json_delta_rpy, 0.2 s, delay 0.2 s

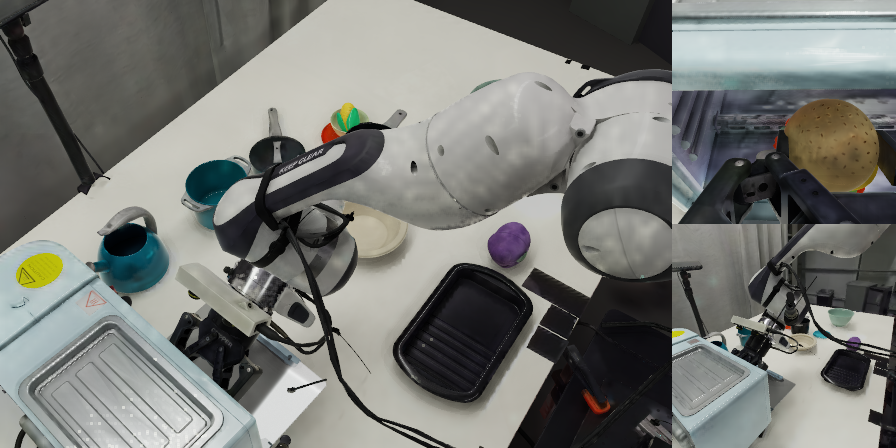R 617 297 109, 6 84 -55, 100 -8 0, 62. Camera 234 477 947, 37 -51 -78, -81 -58 0

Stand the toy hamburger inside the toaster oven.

{"arm": {"position": {"x": 0.2, "y": 5.1, "z": -2.4}, "grip": 0.26}}
